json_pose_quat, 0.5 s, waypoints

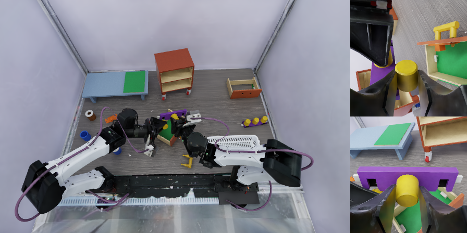R 247 -24 212, 94 35 1, 34 -90 -26, 29. L 220 34 192, 15 -90 -40, -32 34 -89, 29. Camera -164 -24 929, 51 0 -86, -1 -100 -1
{"right": {"position": [0.247, -0.024, 0.212], "rotation": [0.218, -0.704, -0.035, -0.675], "gripper": 0.029}, "left": {"position": [0.220, 0.034, 0.192], "rotation": [0.024, 0.178, -0.818, 0.546], "gripper": 0.029}}

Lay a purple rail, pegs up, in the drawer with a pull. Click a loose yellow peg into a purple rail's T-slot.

{"right": {"position": [0.247, -0.024, 0.210], "rotation": [0.216, -0.706, -0.040, -0.673], "gripper": 0.000}, "left": {"position": [0.221, 0.033, 0.195], "rotation": [0.016, 0.176, -0.816, 0.550], "gripper": 0.000}}
